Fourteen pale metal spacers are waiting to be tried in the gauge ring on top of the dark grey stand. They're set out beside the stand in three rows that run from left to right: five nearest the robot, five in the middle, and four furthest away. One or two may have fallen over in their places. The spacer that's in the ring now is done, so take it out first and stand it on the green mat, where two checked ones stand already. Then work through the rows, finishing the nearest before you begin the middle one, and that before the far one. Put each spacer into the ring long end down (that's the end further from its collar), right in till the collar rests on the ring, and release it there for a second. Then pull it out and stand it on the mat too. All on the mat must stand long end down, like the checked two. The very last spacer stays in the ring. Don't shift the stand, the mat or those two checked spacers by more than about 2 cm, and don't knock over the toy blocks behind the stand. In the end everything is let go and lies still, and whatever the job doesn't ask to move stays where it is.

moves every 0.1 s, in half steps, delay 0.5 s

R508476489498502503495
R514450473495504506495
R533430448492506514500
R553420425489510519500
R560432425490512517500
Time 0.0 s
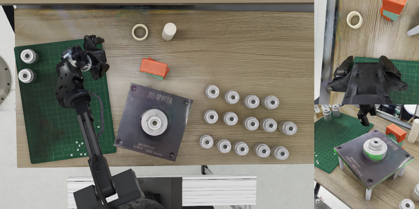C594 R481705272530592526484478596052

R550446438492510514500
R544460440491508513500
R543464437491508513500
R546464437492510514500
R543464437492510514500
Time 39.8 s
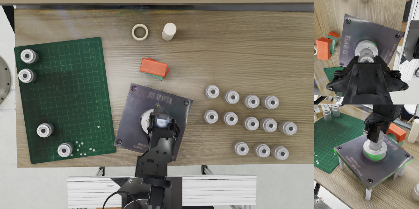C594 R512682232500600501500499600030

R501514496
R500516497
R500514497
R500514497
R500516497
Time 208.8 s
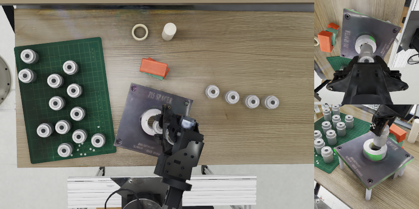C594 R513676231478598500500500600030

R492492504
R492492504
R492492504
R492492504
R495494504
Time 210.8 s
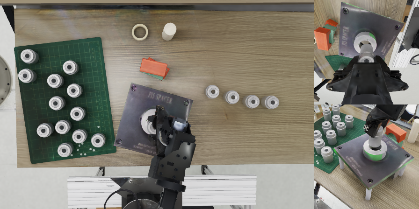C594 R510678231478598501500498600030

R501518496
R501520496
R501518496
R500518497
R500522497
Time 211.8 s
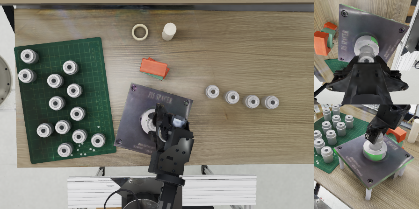C594 R510683232479598502502498600030

R498520496
R498516496
R501512496
R501508496
R500508497
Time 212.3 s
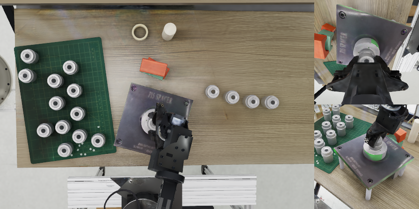C594 R510686232479598501502499600030

R500508497
R500506497
R500506497
R500504497
hold
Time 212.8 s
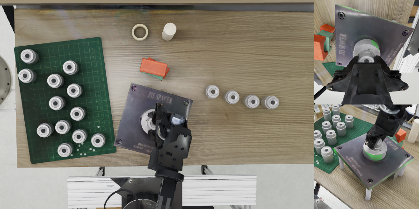C594 R510688232479598501502499600030

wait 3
R500498500499500502516
R500496500499500502516
R502494501500500500514
R500492503
R502496501501502491500
R504498501500502483500
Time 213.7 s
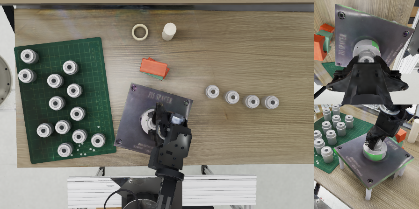C594 R510688232479598501501499600030

R504496501502500477500
R503496502505500476500
R502494504507500478500
R502496501505500476500
R502496501503500485500
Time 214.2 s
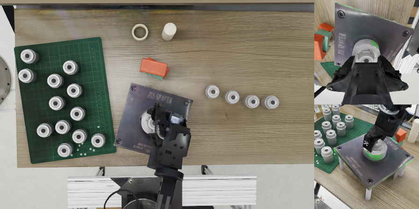C594 R510688231481598499500501600044

R499496502
R500496503
R502494501
R502494501
R500496503
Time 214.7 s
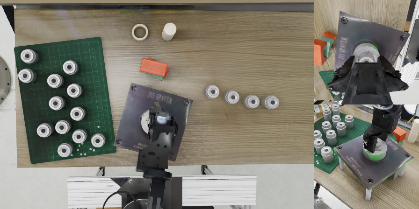C594 R511689232499600500500500600044

R502498501
hold
hold
hold
hold
hold
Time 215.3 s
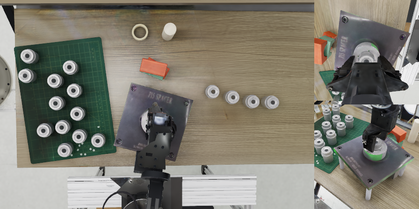C594 R511688232500600500499500600044

R500500500500502500460
R500500500500502500460
R500500500500500500470
R500500500500500500472
R500500500500500500472
R500500500500500500472
R501480506503498500490
R503460510507498500490
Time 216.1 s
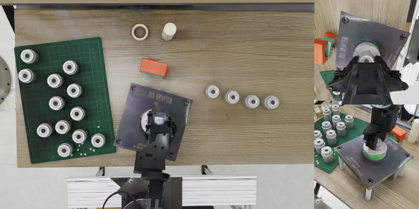C594 R511688232500600501500499600030

R501446508506498499490
R502436504
R489442505
R478450503
R454480501502494501490
R434504502502490501490
R426520500500490500490
R423524501498490499490
R426528500497488500490
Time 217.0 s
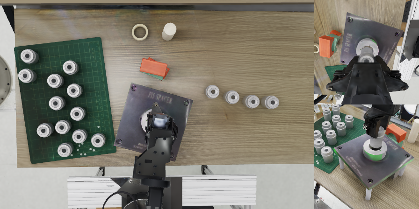C594 R510678232501600501500499600030

R426530500497488500490
R431536499496490499490
R438542500496490499490
R445552497497490500490
R450558498496490499490
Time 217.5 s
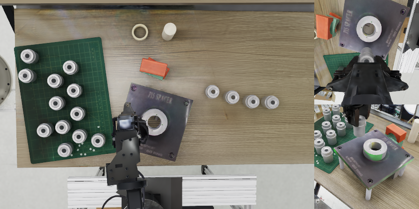C594 R495679233501600503497497600030

R458560497496492499490
R468556496496494499490
R477544498
R487538498
R494534498
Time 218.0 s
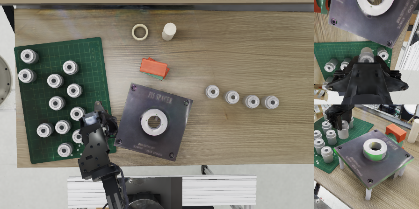C594 R481689233501600502490498600030

R497528498
R497522500
R497518500
R498518499
R498518499
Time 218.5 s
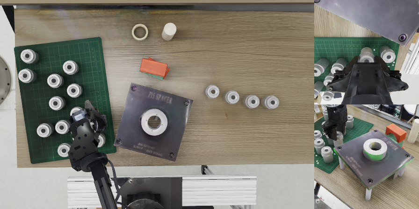C594 R476701233502600500487501599030

R497512500
R498510499
R497512500
R497508500
R497504500
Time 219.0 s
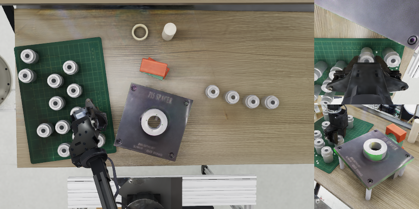C594 R476705233501600501487500599030

hold
hold
hold
R497502500500500500514
R498502499500500500510
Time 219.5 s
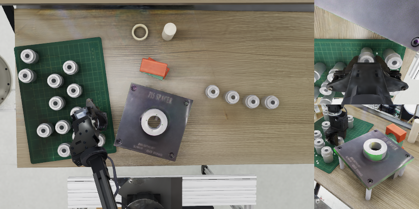C594 R476707233501600501487500599030

R500502500500500500508
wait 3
R499470509503500502500
R500442517508502503500
R514436515506502502500
R525434516506502502500
R547448514504504501506
R564458517504504501506
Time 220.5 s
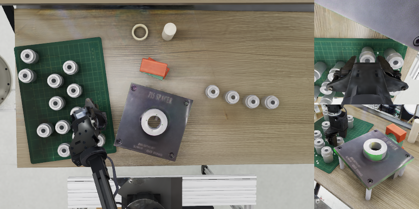C594 R475707233501600501487499599039

R574464517502506501500
R577464519502508501500
R577464519502510501500
R579464518502508501500
R579476518502508501500
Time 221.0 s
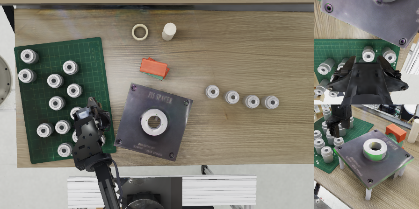C594 R480696235501600502487498599043

R580486516502508501500
R582492513500508500500
R584494514500508500500
R582498513497508500500
R581500512496508502500
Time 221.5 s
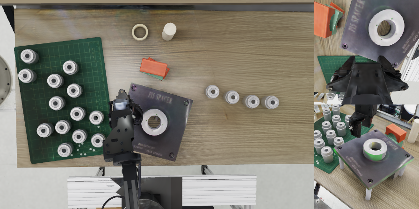C594 R497690239501600502489499599044

R582504513499508502500
R582508513499508502500
R581516512497508500500
R579522511497508500500
R579526511497506500500
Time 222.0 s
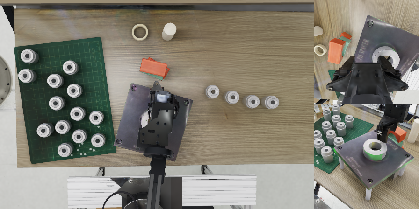C594 R514688243501600503493497600044

R577526509499506502500
R551516505
R544518505
R541520508500502500500
R544522507
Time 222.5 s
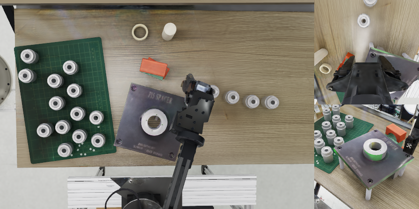C594 R531691247501600500497500600044

R533514502
R522514501
R514518501
R513520499
R511518498500502500500
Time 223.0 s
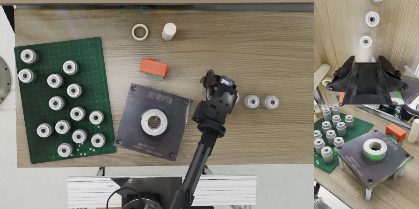C594 R542696249500600499499501600044

R511516498
R511514498
R511514498
R510512497
R510508497
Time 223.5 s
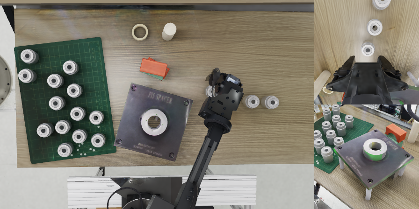C594 R545700250501600500500500600044

R507502498
R507500498
R507500498
R507500498
R505500496
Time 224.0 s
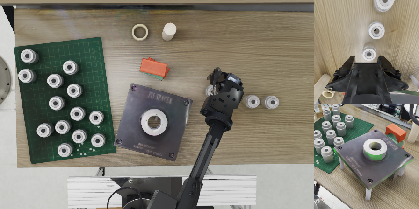C594 R547703250501600500501500600044

R506498499
hold
hold
hold
hold
R499520492
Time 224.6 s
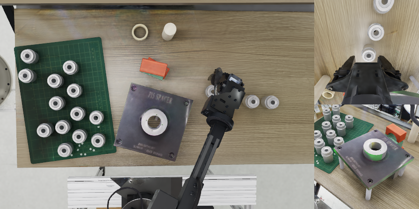C594 R547703250501600500501500600044

R497536483498500503500
R498532486
R499522492
R500510497498500499460
R498506496498500499460
R500504497498500499470
R498502499500500500472
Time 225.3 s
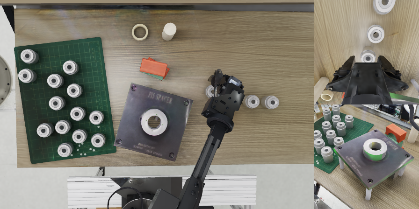C594 R548706249501600501500499600044

R497504498499500502472
R500502497497500500472
R503482510504498498490
R506460519509498494490
R498432513506498495490
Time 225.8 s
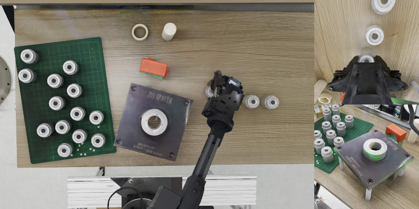C594 R548708249500600501501499600030

R487416501
R470386493507500498490
R455372487508500496490
R444396482508498496490
R439426482508496496490
R434450474
R430458471
R430460471
R432458470
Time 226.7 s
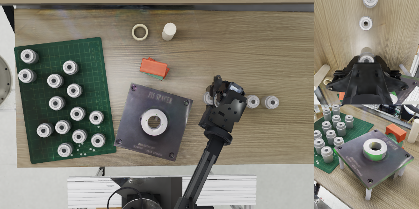C594 R543690245499600500502500600030

R432460470503498500490
R438462472
R454470481
R462476484
R465482484
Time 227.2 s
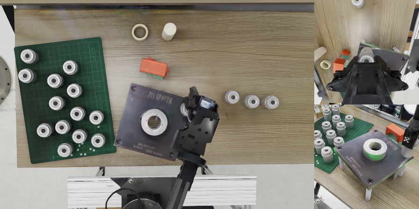C594 R528681239500600501502499600030

R467484484
R473484486
R478486489
R486494492
R489500495
